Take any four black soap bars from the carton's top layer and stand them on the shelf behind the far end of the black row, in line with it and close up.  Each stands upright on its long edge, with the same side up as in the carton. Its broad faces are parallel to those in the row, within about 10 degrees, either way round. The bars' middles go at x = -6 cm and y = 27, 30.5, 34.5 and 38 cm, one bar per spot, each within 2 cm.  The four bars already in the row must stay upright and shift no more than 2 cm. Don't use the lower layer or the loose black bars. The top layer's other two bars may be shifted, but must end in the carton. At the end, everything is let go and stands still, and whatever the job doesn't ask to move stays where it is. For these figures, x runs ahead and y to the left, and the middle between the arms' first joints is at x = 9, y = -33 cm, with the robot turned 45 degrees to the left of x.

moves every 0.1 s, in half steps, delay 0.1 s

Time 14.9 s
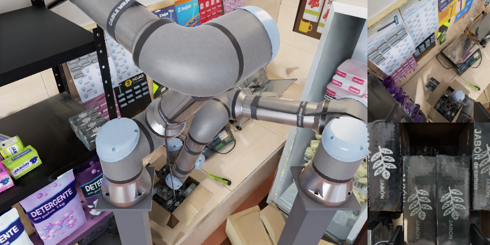C540 R488829503494599491422501563083 L444587494502588547600498501087

R491500491
R493500492
R493500492
R494500495
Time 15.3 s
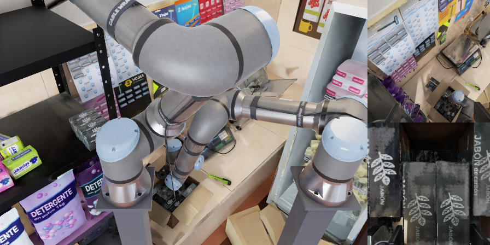C540 R487829502494599491422501563083 L444587494502588547600498501087

R494500495
R494500495
R494500495
R494500495
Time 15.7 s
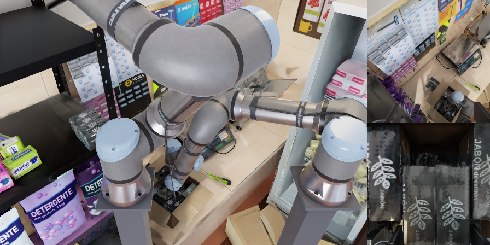C540 R486829501494599491422501563083 L444587494502588547600498501087

R494500495
R494500495
R494500495
R494500495
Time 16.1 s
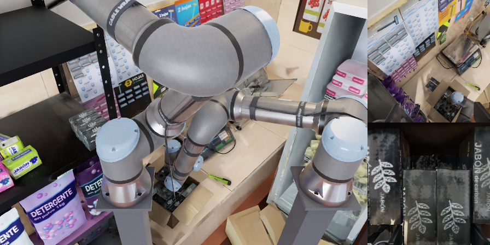C540 R486829500494599491422501563083 L444587494502588547600498501087

R495498498
R496498498
hold
hold
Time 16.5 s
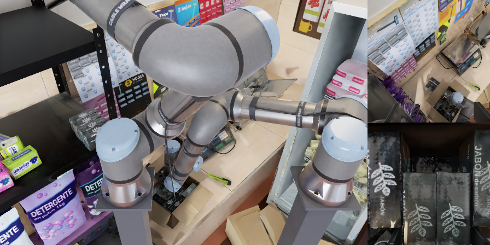C540 R485829500494599491422501563083 L444587494502588547600498501087

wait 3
R497498501501500503460
R497498501501500503460
R497498501501500503460
hold
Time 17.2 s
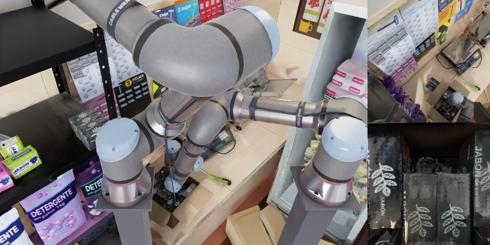C540 R485829499494599492422500563070 L444587494502588547600498501087

R499500502500500500460
R499500502500500500460
R499500502500500500460
hold
